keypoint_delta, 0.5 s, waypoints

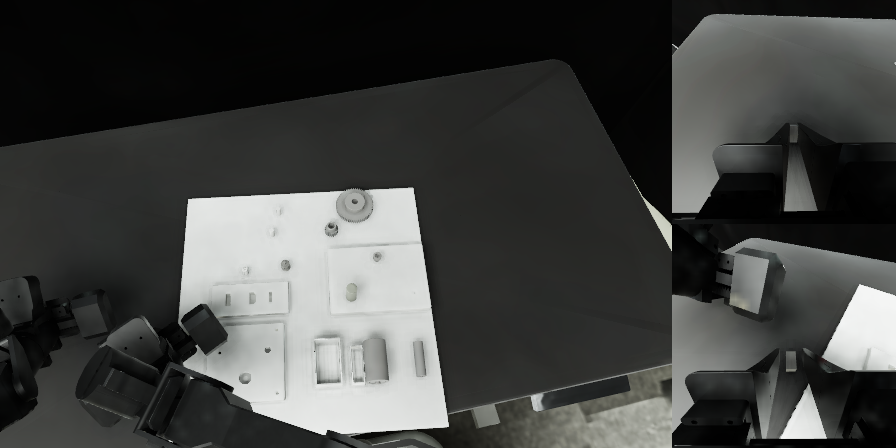R -265 721 179, -48 64 60, 78 0 63, 26. L -414 733 236, -19 70 69, 97 0 26, 7. Camera 758, 0 89 45, 100 0 0

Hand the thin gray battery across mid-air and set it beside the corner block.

R591463485530516509530518492 L500500500494500498507500502
